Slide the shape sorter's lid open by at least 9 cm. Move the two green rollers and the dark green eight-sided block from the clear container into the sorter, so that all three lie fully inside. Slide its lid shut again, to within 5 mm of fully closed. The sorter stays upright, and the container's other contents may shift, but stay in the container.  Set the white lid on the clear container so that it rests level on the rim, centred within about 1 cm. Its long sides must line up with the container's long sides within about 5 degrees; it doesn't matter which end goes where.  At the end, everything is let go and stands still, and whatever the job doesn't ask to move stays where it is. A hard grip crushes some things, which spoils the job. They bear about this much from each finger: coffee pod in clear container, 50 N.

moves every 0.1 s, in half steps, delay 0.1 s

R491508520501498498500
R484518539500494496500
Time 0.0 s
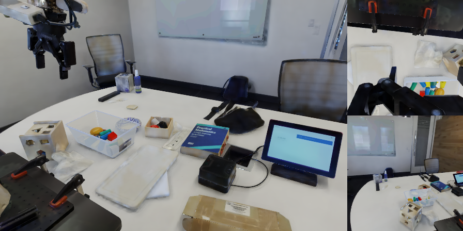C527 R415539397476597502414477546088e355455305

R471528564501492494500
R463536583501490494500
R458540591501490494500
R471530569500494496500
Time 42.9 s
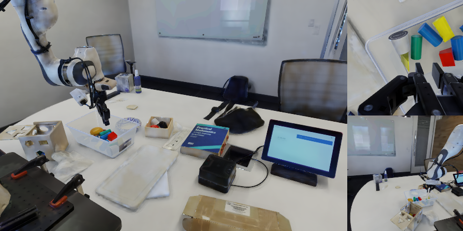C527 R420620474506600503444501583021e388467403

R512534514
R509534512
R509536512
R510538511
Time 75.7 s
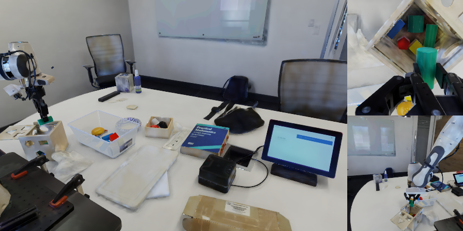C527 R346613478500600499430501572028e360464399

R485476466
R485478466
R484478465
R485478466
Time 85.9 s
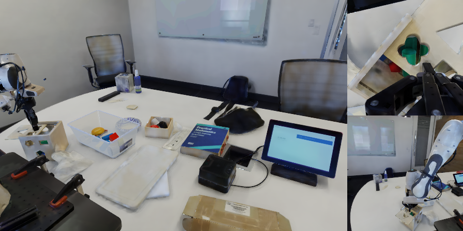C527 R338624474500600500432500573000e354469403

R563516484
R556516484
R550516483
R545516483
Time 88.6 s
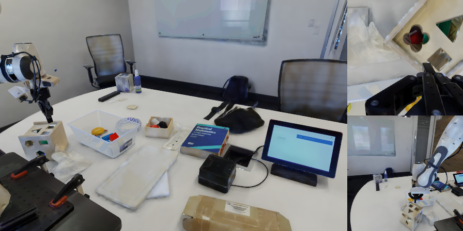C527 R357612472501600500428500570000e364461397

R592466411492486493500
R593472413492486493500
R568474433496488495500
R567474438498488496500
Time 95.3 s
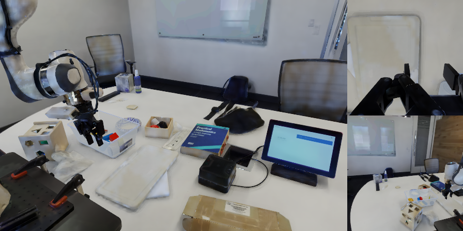C527 R425617425517598490415520549053e386454387

R551584535502498501500
R545576534
R547580535
R547584535
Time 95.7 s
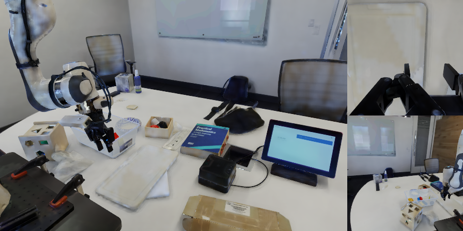C527 R431627429517598489415520549053e391464398

R537568531
R530568525
R524566521
R516570516
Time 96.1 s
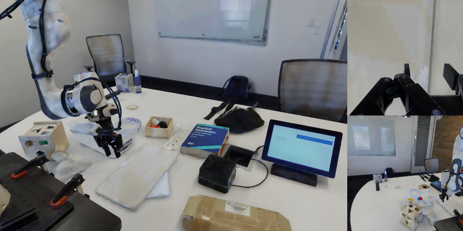C527 R436637432517598489415520549053e395473406

R511574513
R507556509
R505548508
R505542508
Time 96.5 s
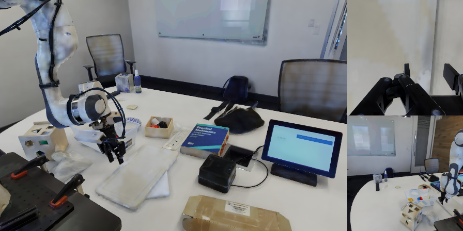C527 R437646433517598489415520548053e397480411

R505538508
R503538507
R503530507
R503526507
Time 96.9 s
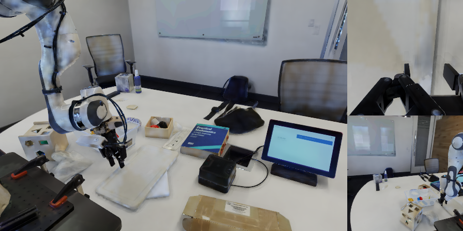C527 R437650433517598489414520548053e398485413

R503522507
R501516505
R501514505
R501514505
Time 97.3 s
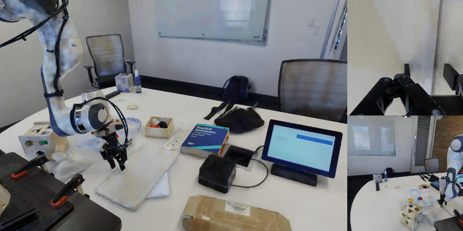C527 R437653433517598489414520547053e398487415

R501514505
R500514504
R501514503
R501514503
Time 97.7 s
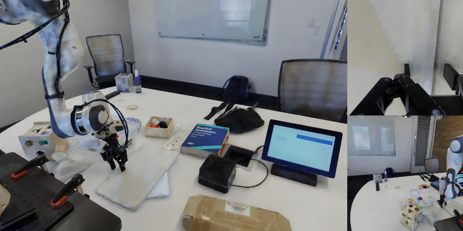C527 R437655433517598489414520547053e398489415

R502512504
R501508505
R501504505503502502460
R500504504503502502460
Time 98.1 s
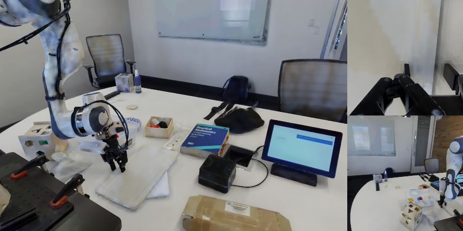C527 R437655433517598489414520547050e399490416

R501506503503502502460
R503506499503502502460
R496508500502500501470
R492510498501498503475
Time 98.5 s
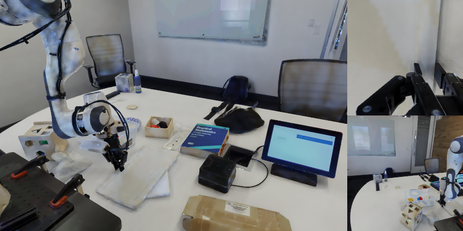C527 R438655434517598490415519549025e400489415

R492510498501498503475
R492510498501498503475
R492510498
R492510498
R492510498
R492510498
R492510498
R492510498
R492510498
R492510498
R492510498
R492510498
R492510498
R492510498
R492494498
R492480498
R492460498
R492442498
R491406495501498505490
R491374492501500505490
R489348487502500508490
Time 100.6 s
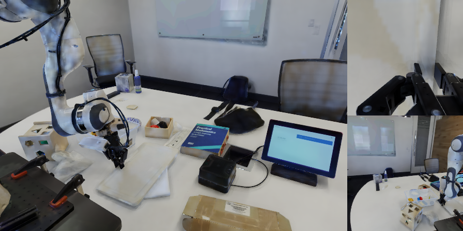C527 R439649436516598492415518549025e400483411

R487332483501500510490
R482326483501498510490
R479326481501498510490
R468346488500488507490
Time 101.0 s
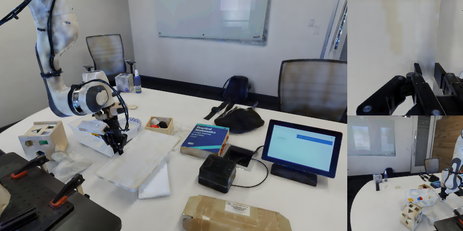C527 R440630437513599494415514551025e401468399

R456368495500480507490
R448404502500466504490
R446434505498456503490
R448458509497450501490
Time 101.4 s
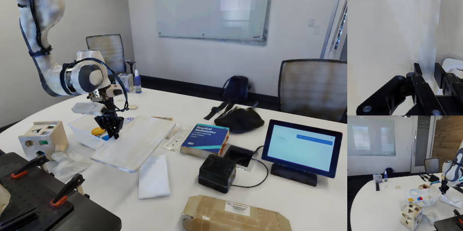C527 R435615441511599498409511539025e398457388

R451470513496446500490
R452478518497444498490
R452480523497444498490
R453480528498442496490
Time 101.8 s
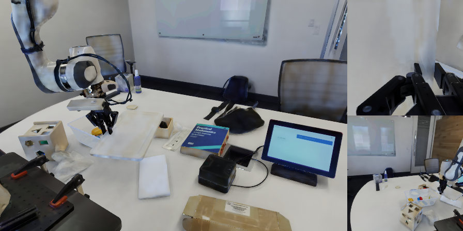C527 R428614445510599499402510515025e396456386

R455480534498442496490
R455480536500442496490
R457482537500442496490
R458484540500442496490
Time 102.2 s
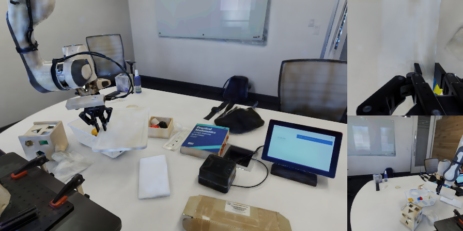C527 R420613450511599502401511488025e395456387

R458486540500442496490
R458490543500440496490
R458492543499440497490
R458496543499440497490
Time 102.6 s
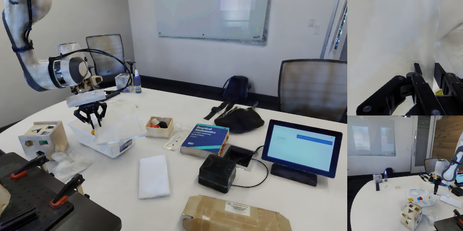C527 R413612457510599506409512461025e394456388

R458498543499442497490
R462500540500442496490
R463500539499442495490
R467504536499442495490
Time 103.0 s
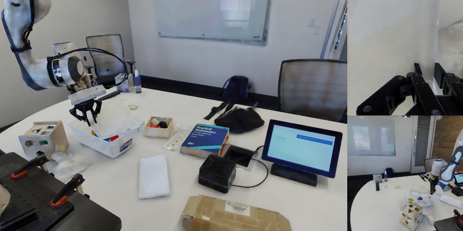C527 R407612463509599509423512437025e395458389

R471506534499442497490
R475518530499454497490
R478528529499464497490
R485542521499478497490
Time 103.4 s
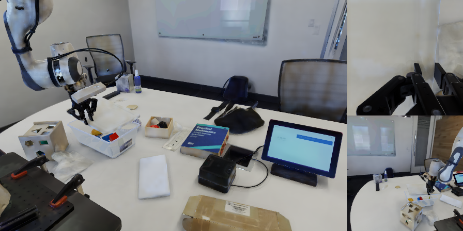C527 R402613468507599511439513422025e396460392

R489548514499486497490
R491548511499490497490
R498536508502494497490
R499528506502496497490
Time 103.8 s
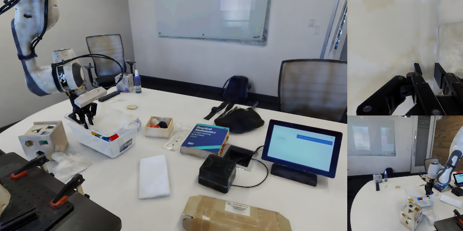C527 R401620469506599510443511418025e397464397

R500520504
R500518504
R500516504
R498516503
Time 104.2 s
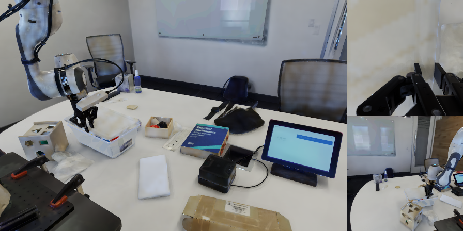C527 R401624469506599510444511418025e398467400

R499518502
R499514502
R498508503
R498502503
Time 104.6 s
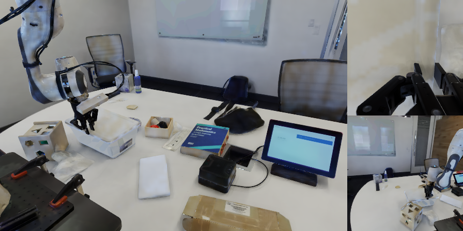C527 R401626468506599510444511418025e397468401

hold
hold
hold
hold
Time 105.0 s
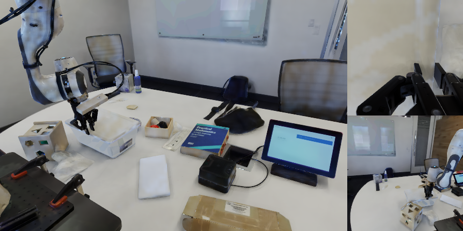C527 R400626469507599510444512418025e397469402

hold
hold
R503498499
hold
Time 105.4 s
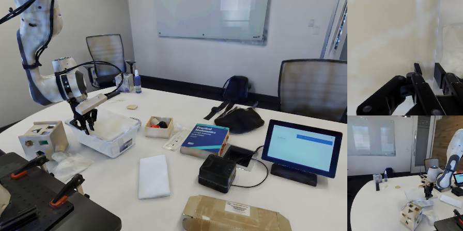C527 R401626469507599511444513418025e396469402

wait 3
R500502500
R500506500
R500506500
R500506500
R500506500500500500518
R498506499500500500518
R497504501500500500518
R497504501500500500516
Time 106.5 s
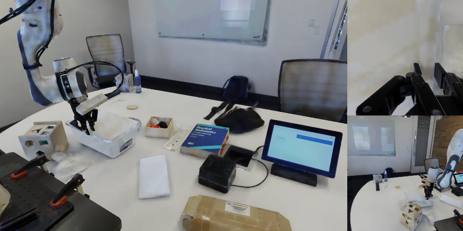C527 R401627469507599511444513418035e396469402

R500502500500500500507
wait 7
R500476500
R500452500
R503424499500500500540
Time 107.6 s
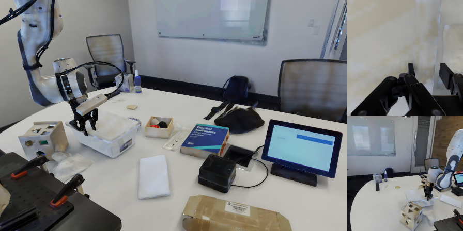C527 R400626469507599512444514418042e396468401

R508400495497500501540
R526372488492500502540
R539356481486498504533
R554342476484498504524
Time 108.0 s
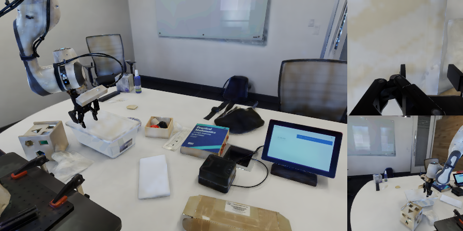C527 R403613474506599512443513419073e397462394

R560338473483496506515
R559342475482496508505
R554346479483494509500
R538374483485494510500
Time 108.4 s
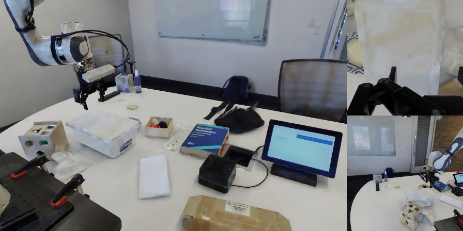C527 R414591474504600505442507419088e396453381

R524398484488494509500
R506438482490494508500
R492466482493494508500
R485484482493496508500
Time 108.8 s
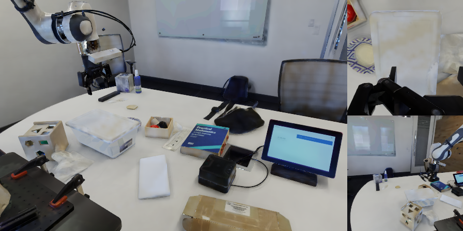C527 R419580474503600502443504418088e393450376

R483490481494496506500
R484490484496496507500
R484490484496496507500
R488490486497496505500
